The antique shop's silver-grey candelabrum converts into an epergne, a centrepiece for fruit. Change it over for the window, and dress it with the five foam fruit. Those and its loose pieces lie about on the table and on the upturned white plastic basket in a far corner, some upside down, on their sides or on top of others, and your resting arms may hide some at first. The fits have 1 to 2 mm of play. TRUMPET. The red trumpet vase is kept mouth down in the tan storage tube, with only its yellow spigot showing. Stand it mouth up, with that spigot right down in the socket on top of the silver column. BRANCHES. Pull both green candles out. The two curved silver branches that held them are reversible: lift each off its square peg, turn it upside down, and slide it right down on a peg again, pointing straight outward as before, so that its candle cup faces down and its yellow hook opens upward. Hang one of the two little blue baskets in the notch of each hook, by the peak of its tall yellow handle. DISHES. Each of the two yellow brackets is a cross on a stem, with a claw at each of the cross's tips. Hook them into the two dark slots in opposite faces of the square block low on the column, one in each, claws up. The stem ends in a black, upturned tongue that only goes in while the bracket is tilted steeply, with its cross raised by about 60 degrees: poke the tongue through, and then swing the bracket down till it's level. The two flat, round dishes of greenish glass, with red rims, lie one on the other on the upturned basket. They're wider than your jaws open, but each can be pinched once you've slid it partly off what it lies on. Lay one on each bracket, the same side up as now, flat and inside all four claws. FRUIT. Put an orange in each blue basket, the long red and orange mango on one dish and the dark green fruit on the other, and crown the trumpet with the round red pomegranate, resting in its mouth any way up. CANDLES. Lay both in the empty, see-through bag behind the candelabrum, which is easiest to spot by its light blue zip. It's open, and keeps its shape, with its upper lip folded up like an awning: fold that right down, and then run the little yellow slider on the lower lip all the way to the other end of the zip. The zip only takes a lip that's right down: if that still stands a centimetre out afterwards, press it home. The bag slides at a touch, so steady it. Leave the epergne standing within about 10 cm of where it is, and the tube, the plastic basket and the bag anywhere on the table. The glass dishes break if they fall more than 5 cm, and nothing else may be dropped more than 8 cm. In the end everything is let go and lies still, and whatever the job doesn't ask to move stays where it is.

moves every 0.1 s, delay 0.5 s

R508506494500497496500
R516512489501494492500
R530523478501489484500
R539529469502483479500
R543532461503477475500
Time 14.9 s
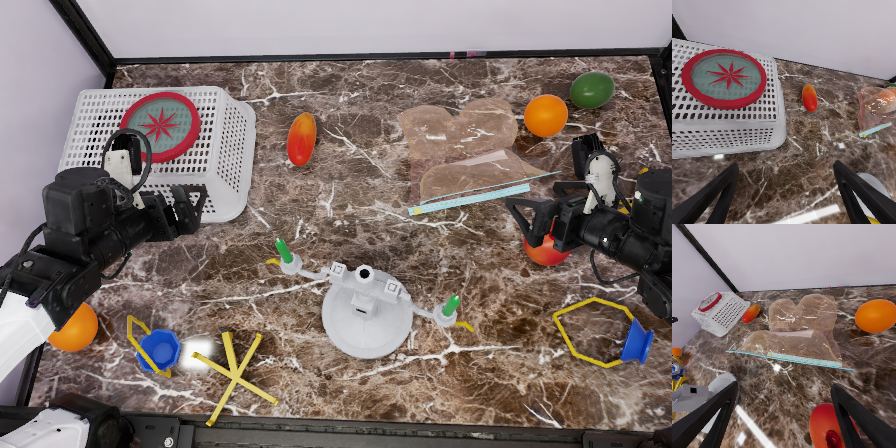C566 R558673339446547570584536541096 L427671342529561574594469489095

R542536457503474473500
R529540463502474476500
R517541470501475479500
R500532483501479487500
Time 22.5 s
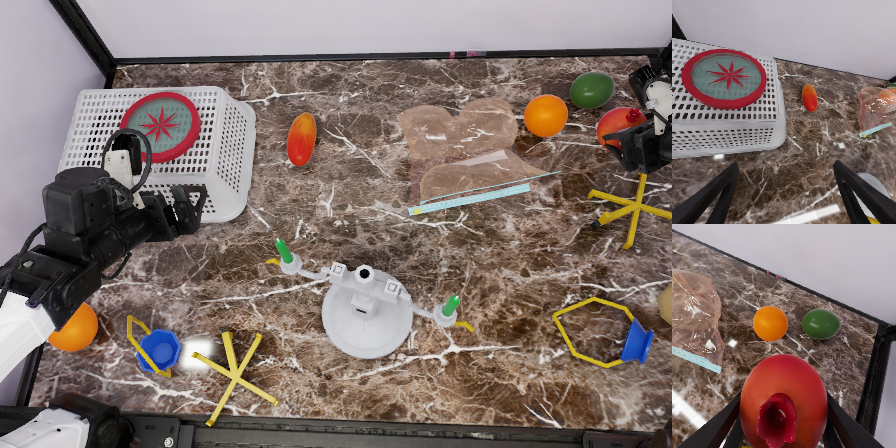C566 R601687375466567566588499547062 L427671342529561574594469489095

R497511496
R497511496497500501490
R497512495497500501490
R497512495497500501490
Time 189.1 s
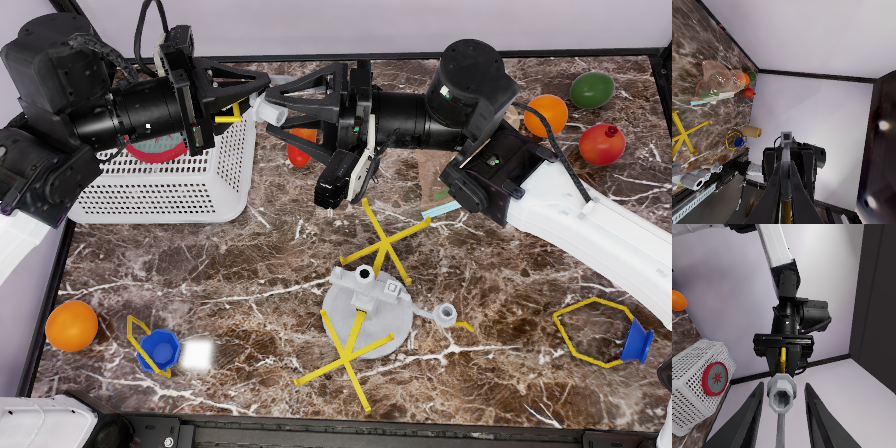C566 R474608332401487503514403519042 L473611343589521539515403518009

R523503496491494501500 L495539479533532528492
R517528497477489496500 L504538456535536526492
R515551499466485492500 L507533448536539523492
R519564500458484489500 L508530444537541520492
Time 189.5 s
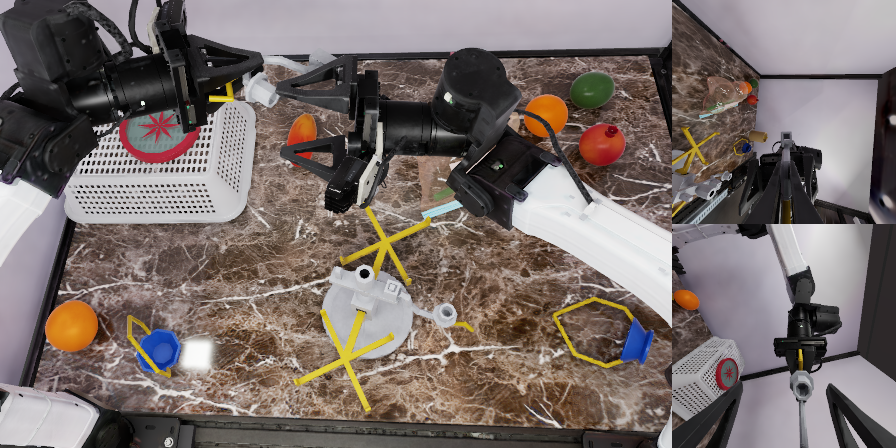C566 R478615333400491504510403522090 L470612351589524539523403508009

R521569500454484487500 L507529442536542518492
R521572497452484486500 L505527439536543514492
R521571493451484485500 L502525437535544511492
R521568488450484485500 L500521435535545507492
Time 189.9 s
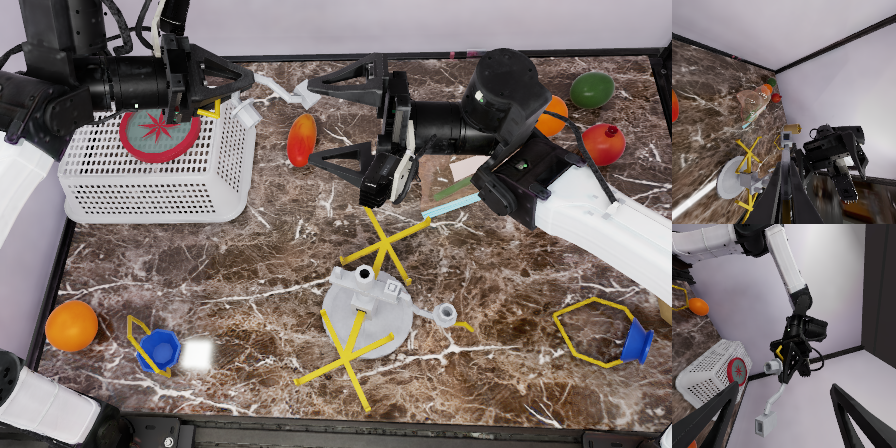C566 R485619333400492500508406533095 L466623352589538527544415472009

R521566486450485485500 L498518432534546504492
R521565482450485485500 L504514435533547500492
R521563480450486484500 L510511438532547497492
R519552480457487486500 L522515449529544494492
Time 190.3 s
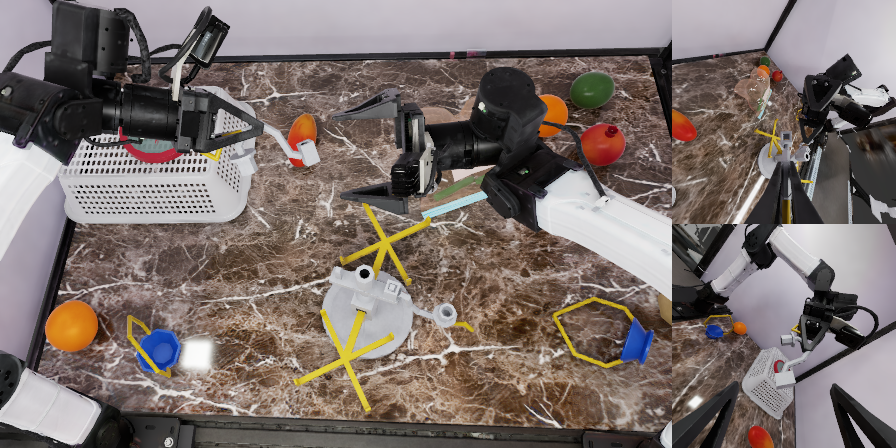C566 R491638334401500490493429570095 L467631340587548510540440431009

R517540482464489488500 L531522460526541492492
R512523487477492493500 L525527472515529493492
R508512491487495496500 L514532483506519495492
R506507495493496498500 L504522490501510495492
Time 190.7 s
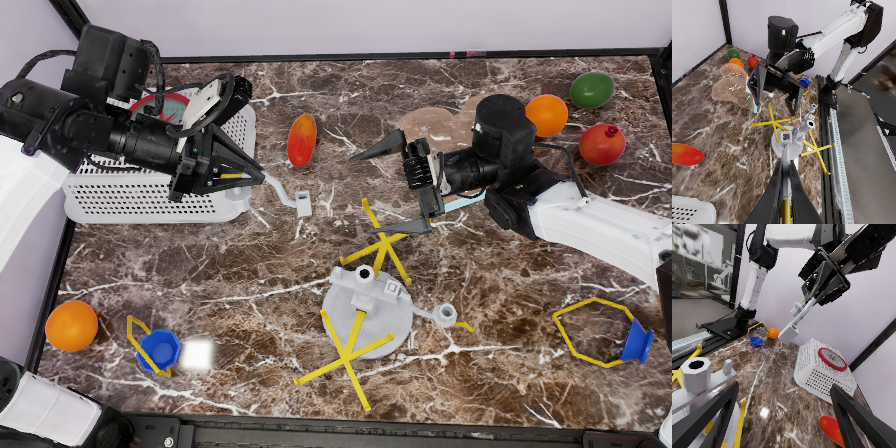C566 R497658330403504477477471593095 L468637327584554492509471405009

R505506496496497499500 L502510492499506495492
R505506497497498499500 L502503492498504495492
R504507498497498499500 L501501491496504496492
R504507498497499499500 L500501490495503496492
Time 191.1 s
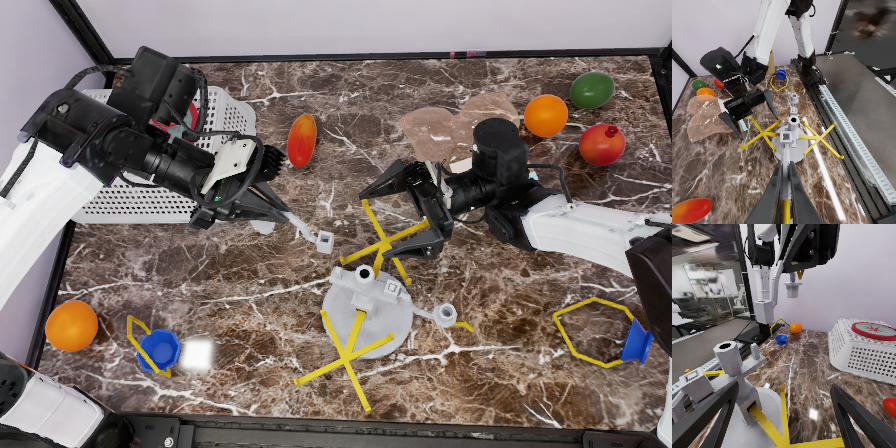C566 R500669326405504468468505595095 L475642317580555477474497403009

R503506499 L500501489495503497492
R502504499 L499501490494503497492
L499499493496502498492
L499497495497501498492
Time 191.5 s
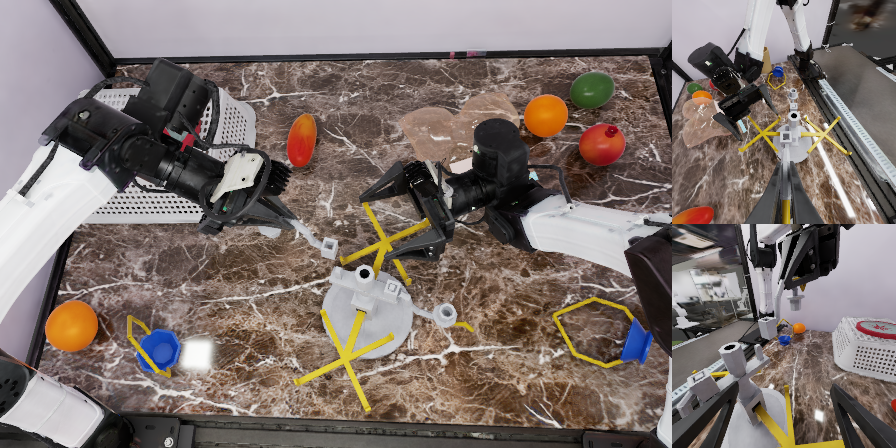C566 R501669325406503466466507594095 L476646317580555476470501404009

L499499495
L499501497
L499501498
hold
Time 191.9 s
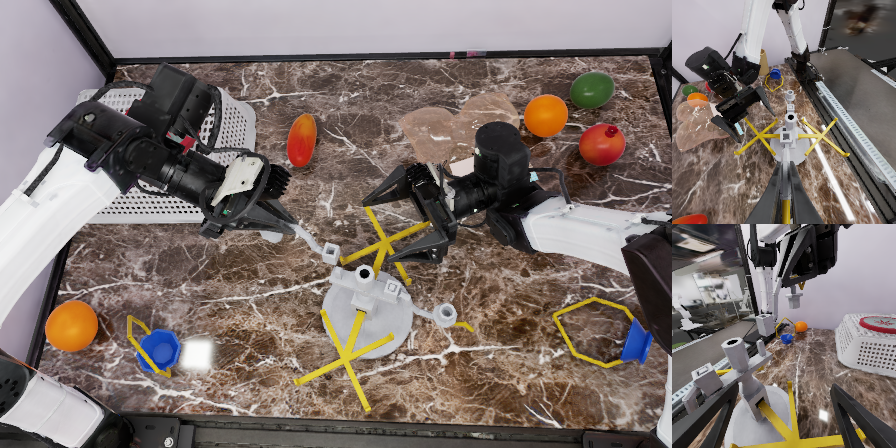C566 R501670325406503465465510593095 L476647315581553473468500405009

hold
hold
L501501499501500500492
L502504498
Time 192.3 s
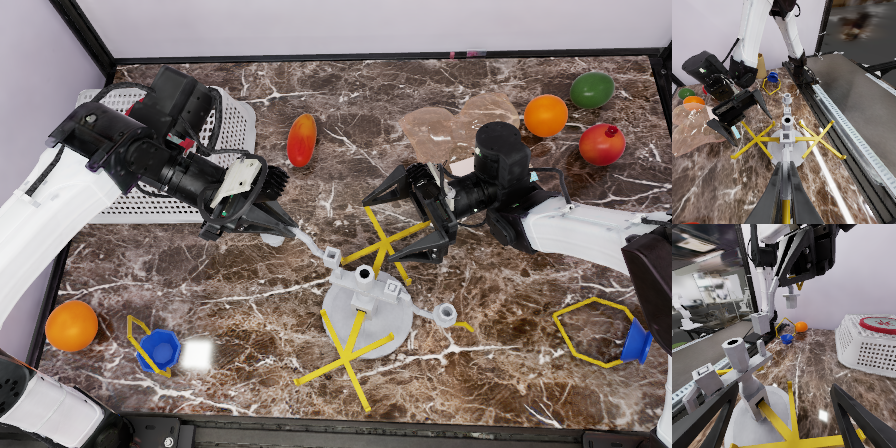C566 R502670325406503465465510593095 L476646314581551471467498406009

L503505497502501500492
L505505498504501499492
L506502499505501498492
L506500499505501498492
L505497501505501498492
L504496502504500499492
L504496502504500499492
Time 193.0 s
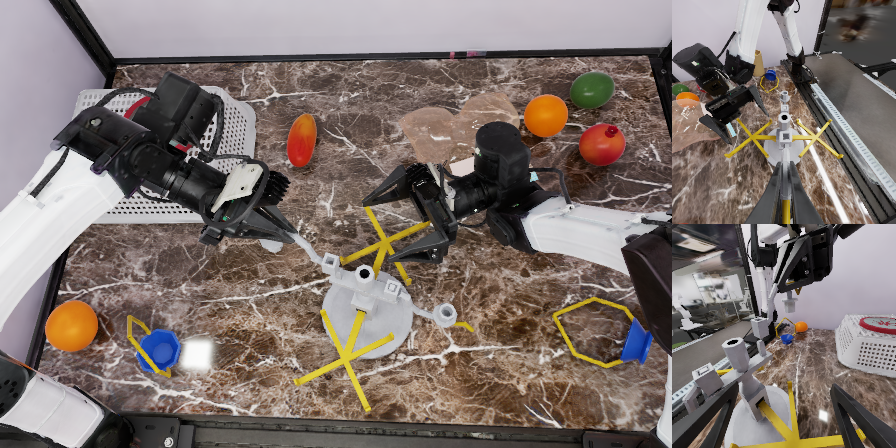C566 R502670325406503465465510593095 L476649313580551469467495406009

L504496501503500499492
L503497501503500499492
L501498501
hold
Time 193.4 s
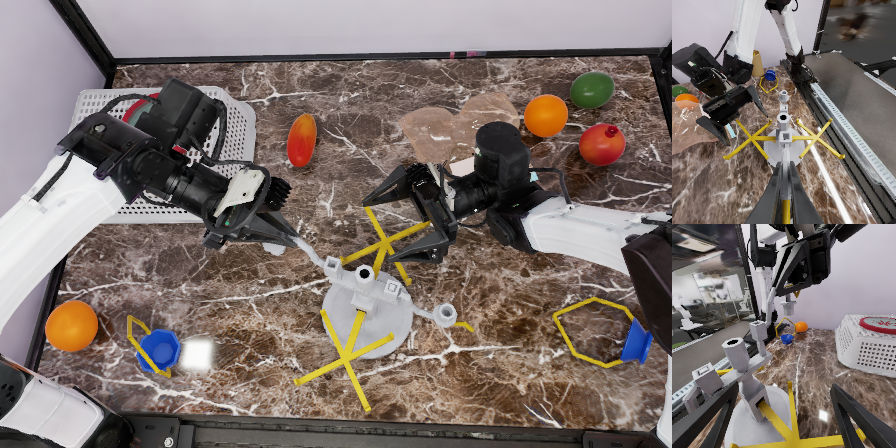C566 R502670325406503465465510593095 L476650313580551469466497406009

hold
L500502501
L500502501
L499502501
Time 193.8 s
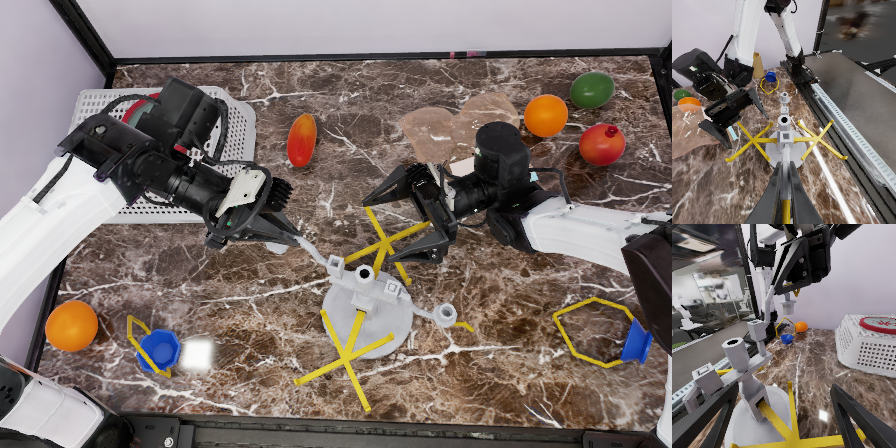C566 R502670325406503465465510593095 L477649313581550470466499406009

L499502501
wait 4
L500504500
L500507500
L500509500
L500510501
L500508501
L500509501
L500507500
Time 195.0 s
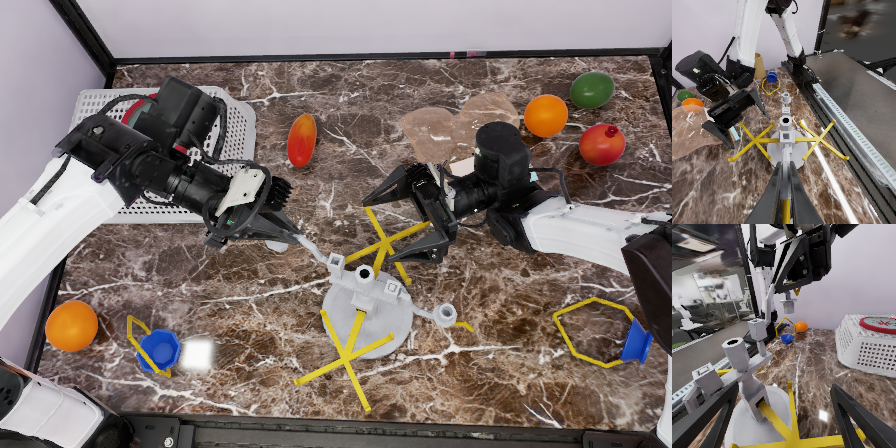C566 R502670325406503465465510593095 L477649313581551471466500406009

L499504500
hold
hold
L499505500
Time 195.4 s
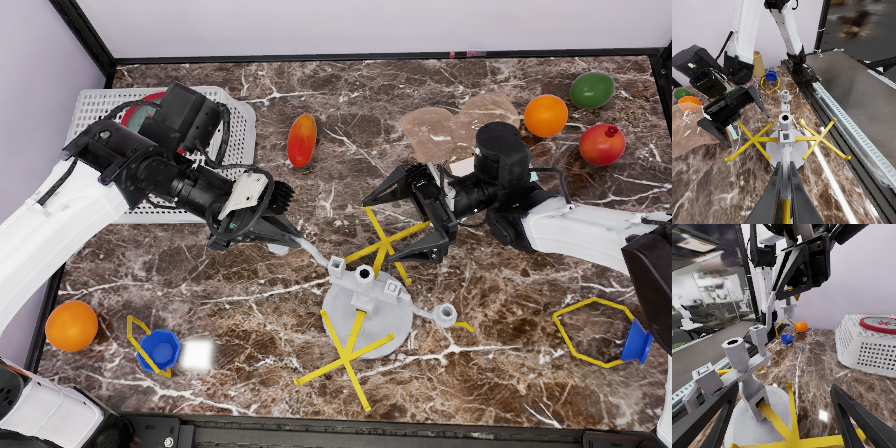C566 R502670325406503465465510593095 L477652313581550470466500406009

L499509500
L499511500500500501492
L498508500
L498507500
L498509500
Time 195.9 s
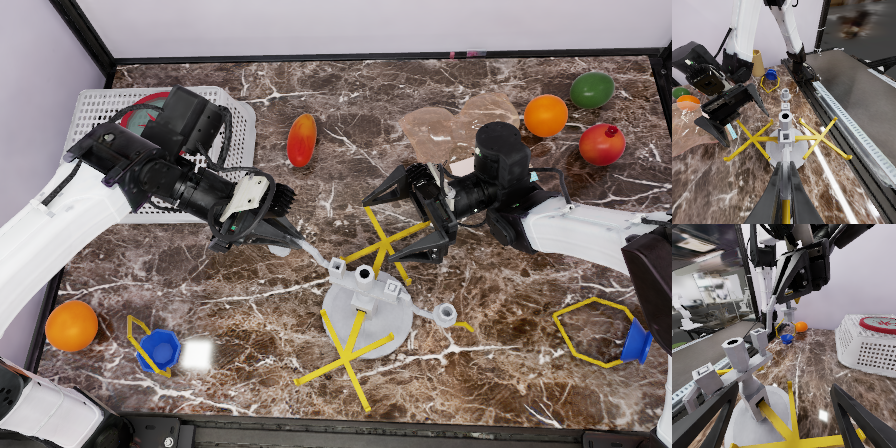C566 R502670325406503465465510593095 L477653313581551470466500406009

L498511500500499502492
L498511500
L498508500
L497506500
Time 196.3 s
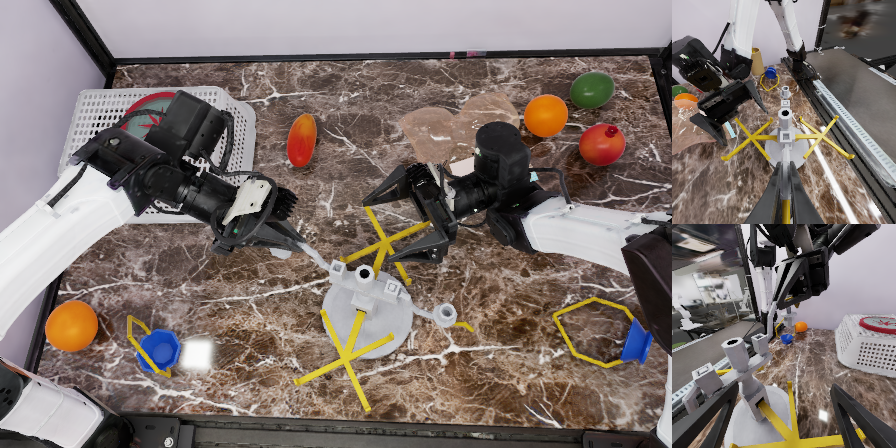C566 R502670325406503465465510593095 L477655313581551470466499406009

L498506500
L498505500
L498506500
L498506500
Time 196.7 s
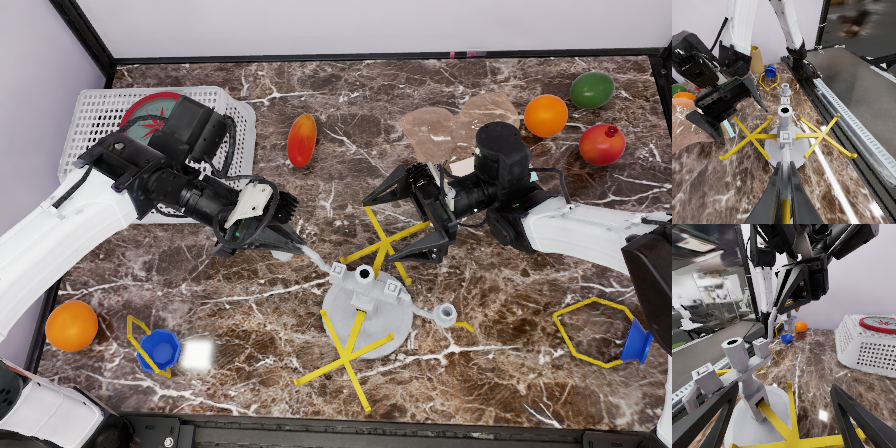C566 R502670325406503465465510593095 L477657313581551471466500406009

L498505500
L498505500
L498505500
L498505500
L498505501
L498505501
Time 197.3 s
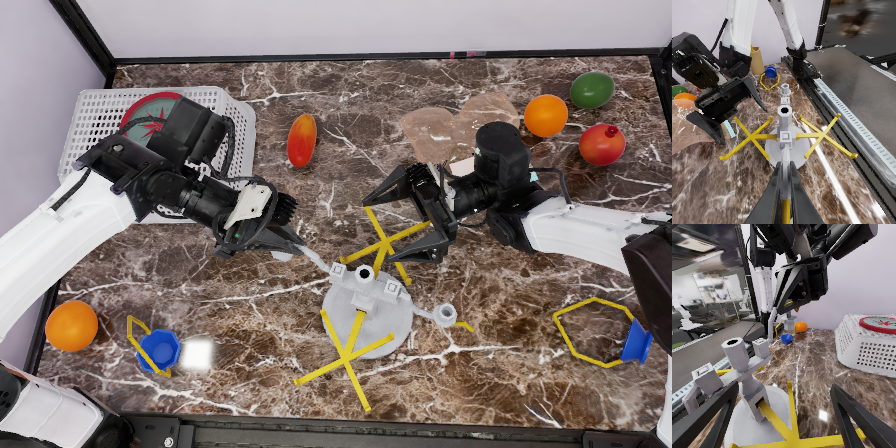C566 R502670325406503465466510593095 L477657313581550471466501406009

L499504501
L499504500
L499502500500500501526
L499501500500500500526
L499500500500500500522
L503491500500501496500
L505487500501502494500
L505486499501502494500
L505486499501502493500
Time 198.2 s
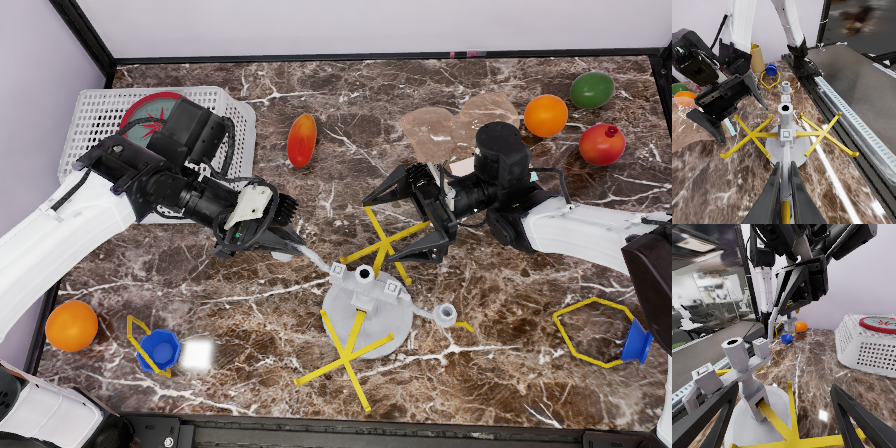C566 R502670325406503465466510593095 L476659313580553472467500406022

L505486500501502494500
L505487500501502494500
L505487500501502494500
L504489501501502495500
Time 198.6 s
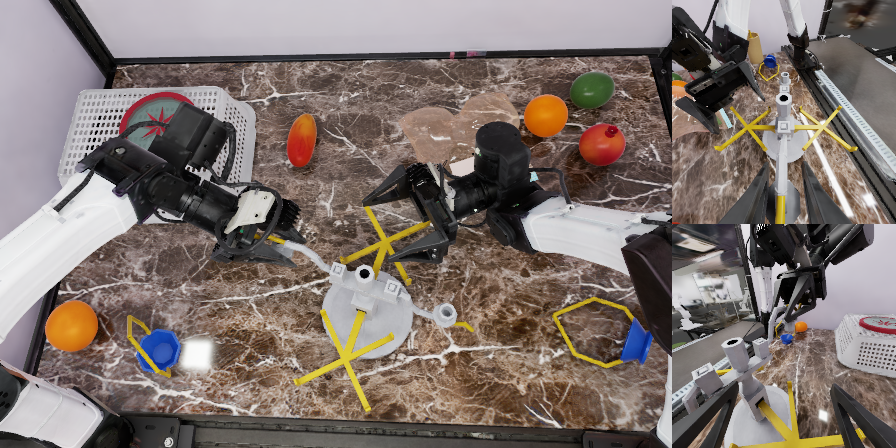C566 R502670325406503465466510593095 L475661313578556472468498405033

L503491501502501496500
L502494501
hold
hold
hold
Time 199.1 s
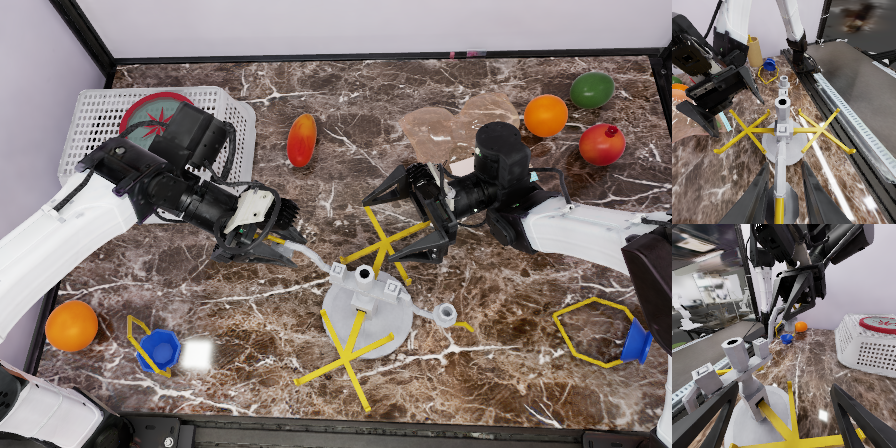C566 R502670325406503465466510593095 L476660312579553471467498406033

R510496499500506497500 L492495503501500500509
R521492499499513495500 L483490505500500500509
R541483499498524490500 L476486507500500501506
R554470501500533488500 L471486506
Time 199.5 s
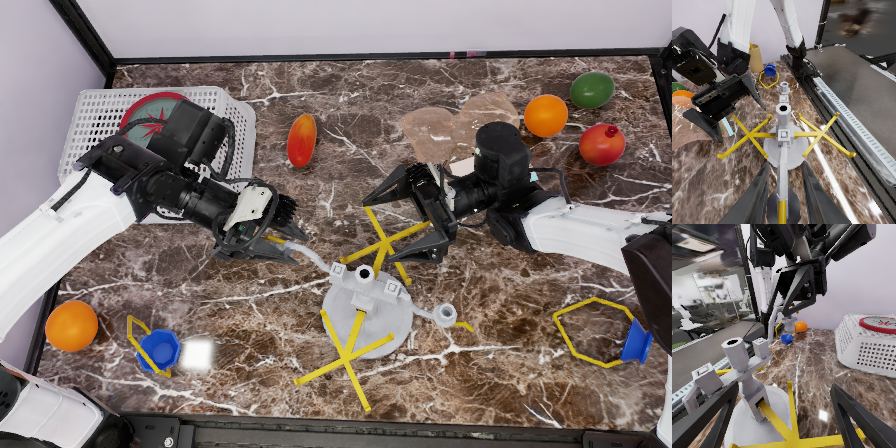C566 R502670325406503465466510593095 L477658312581551471466499406033

R562466503500539485500 L489487496496503506500
R564471504499542483500 L507488486494504510500
R564481505495543481500 L534487476494505517500
R566491505492544480500 L550488468495504525500
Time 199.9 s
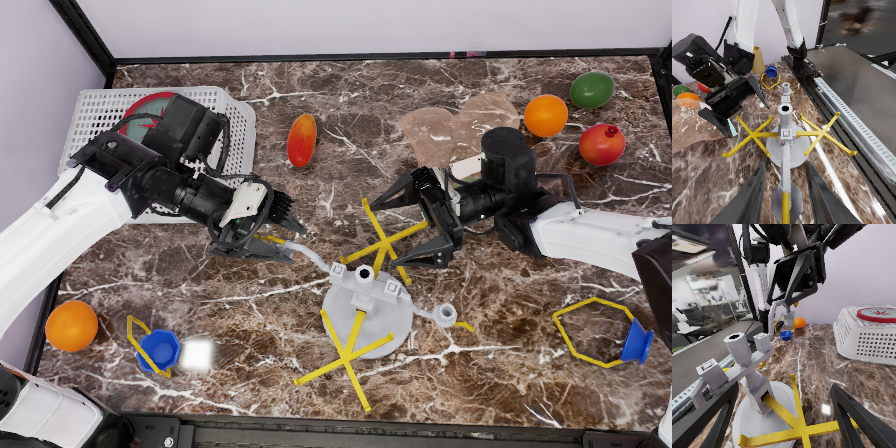C566 R505672324404506471473516595095 L475655314582551473467503406041

R568495505489544479500 L561508473497500531500
R571497504488545479500 L562532484499494535500
R573498503486545479500 L560555492501489536500
R574493503487546480500 L559563496505486535500
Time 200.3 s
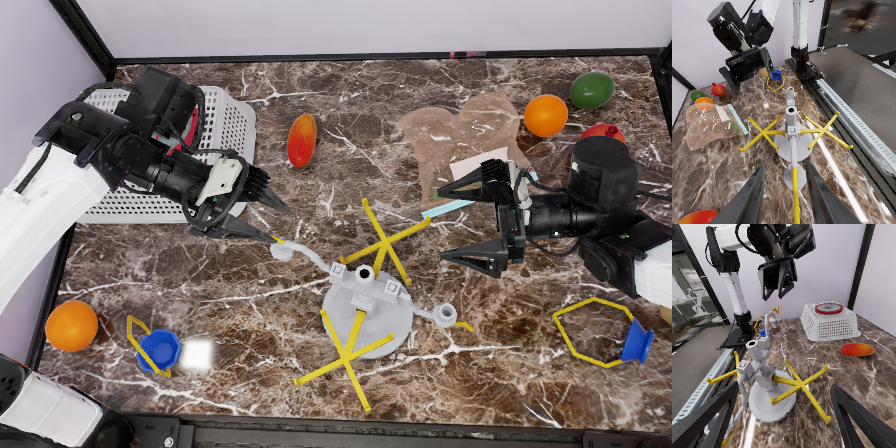C566 R525657322402517508511515598095 L473646316581552473465506406041

R576485504489546481500 L552561495508486529500
R578481502490546481500 L545555493510486523500
R569485501491541484500 L528545500508487516500
R558488500493535486500 L519536508507489510500
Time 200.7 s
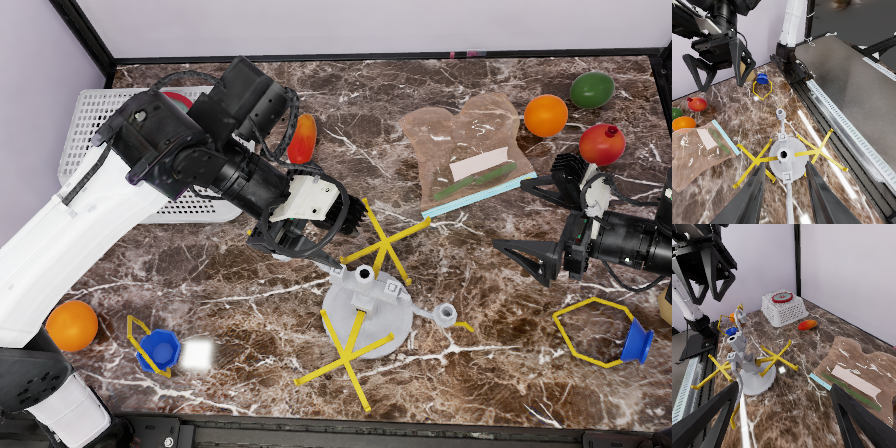C566 R545650321418534547553513584095 L495642304568566468455503411041

R538495500495523490500 L510523514506491506500
R523496501497514494500 L504518514505493505500
R511493502500507498500 L501519512503494505500
R504489504502504500500 L500519510503495505500
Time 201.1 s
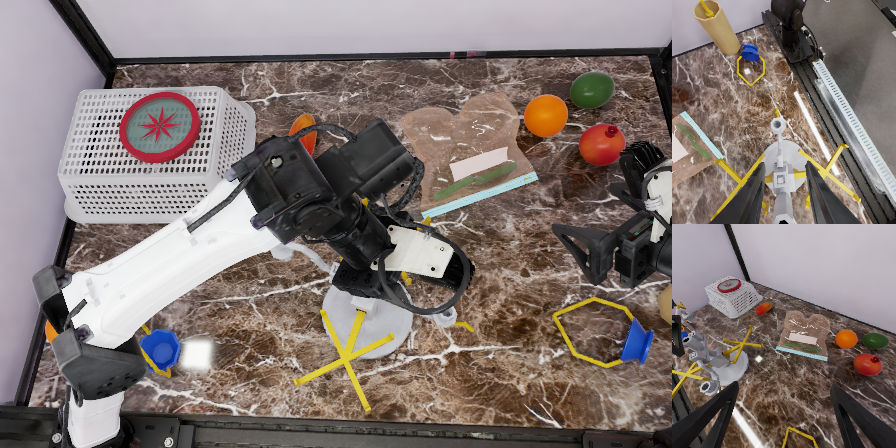C566 R566645320451551571585507553095 L513658297551582474458497409041

R501487505503502501500 L499519509502495506500
R500485506504502501500 L498518509502495506500
R499486505504501501500 L498514508502496505500
R499491503503500501500 L499512505501498504500
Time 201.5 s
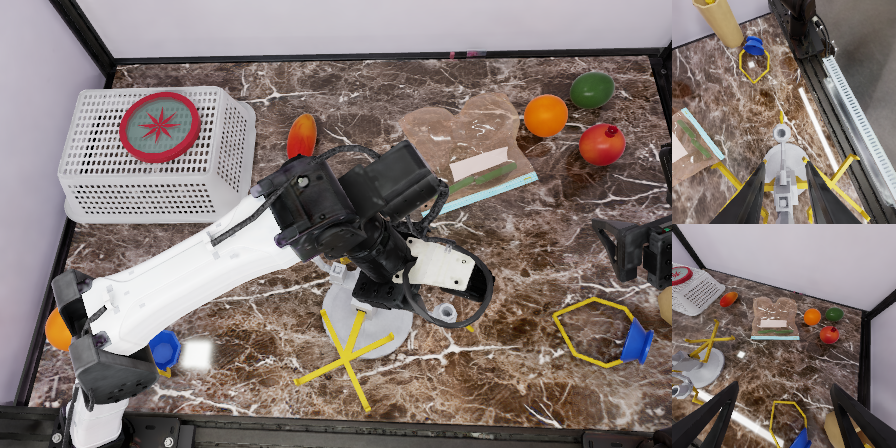C566 R577645319473561575595501533095 L517660297550584479462500407041

R499495502 L499508503
R498497502 L500504501
R498498502
R498497502 L500498499
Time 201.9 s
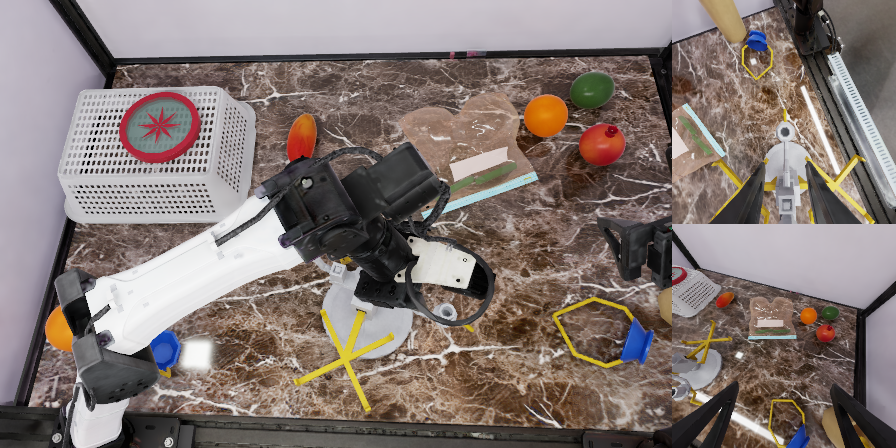C566 R578644319476560576595500530095 L517663298549585482465500406041

R499497501 L500497499
R499498501 L500497499
L500497499
L500497499
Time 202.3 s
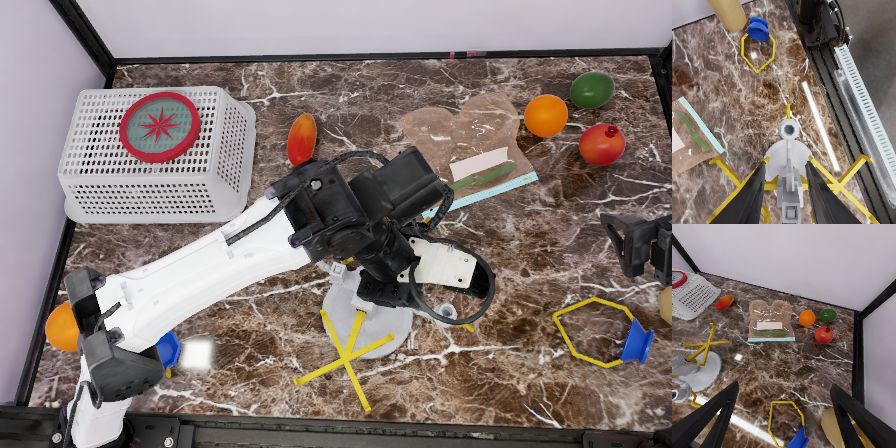C566 R578642319476559577596500530095 L517666300546587484466500406041

L500497499
L500497499
L500498499
L499498499
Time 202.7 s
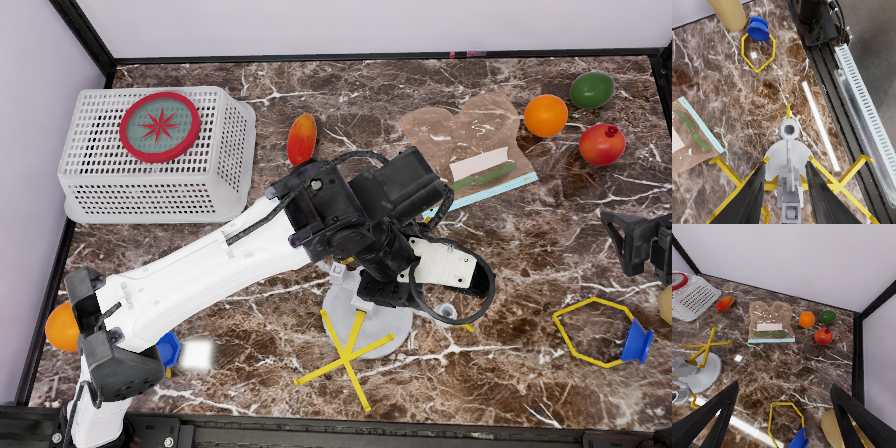C566 R578642319476558577596500530095 L517666300546587484466500406041

L499499498
L500499499
hold
hold
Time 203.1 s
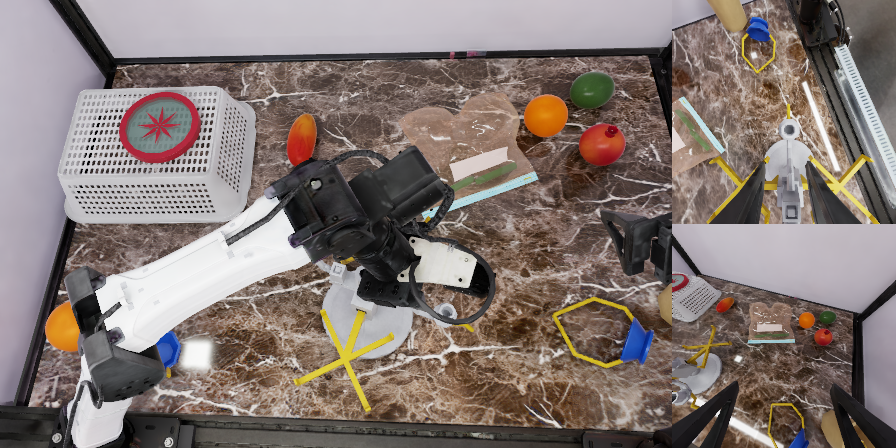C566 R578642319476558578596500530095 L517665300547587484466500406041

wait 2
L503502497499501499500
L506505496498501498500
L512512493498502497500
L518520490497502497500
L521528489497502498500
L523530489498501498500
L521527491
